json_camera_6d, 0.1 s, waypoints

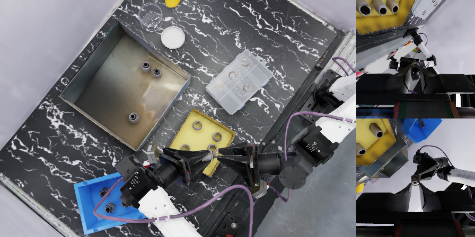R 120 103 796, -93 10 36, -22 63 -74, 25. L 69 104 804, 70 -46 55, -19 -86 -48, 27. Camera 1027, 0 -14 -99
{"right": {"position": [0.120, 0.103, 0.796], "rotation": [0.298, 0.769, 0.565, -0.220, 0.632, -0.743], "gripper": 0.025}, "left": {"position": [0.069, 0.104, 0.804], "rotation": [-0.693, -0.229, 0.683, -0.188, -0.858, -0.478], "gripper": 0.027}}

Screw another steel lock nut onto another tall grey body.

{"right": {"position": [0.119, 0.103, 0.797], "rotation": [0.300, 0.763, 0.572, -0.222, 0.639, -0.736], "gripper": 0.000}, "left": {"position": [0.069, 0.104, 0.804], "rotation": [-0.692, -0.228, 0.685, -0.185, -0.861, -0.474], "gripper": 0.000}}
